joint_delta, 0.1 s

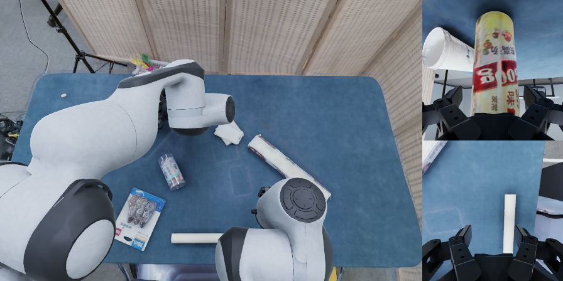R joints -7 -28 28 -166 20 140 43, 316 -149 155, 0 0 -100, -100 -9 0, 60. L joints -2 39 -20 -102 76 103 -4, 645 228 118, 23 83 -51, -96 27 0, 85. Camera 242 -17 877, 37 3 -93, 8 -100 0

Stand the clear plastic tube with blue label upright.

R500500500500500500500501 L500496499494499499502501
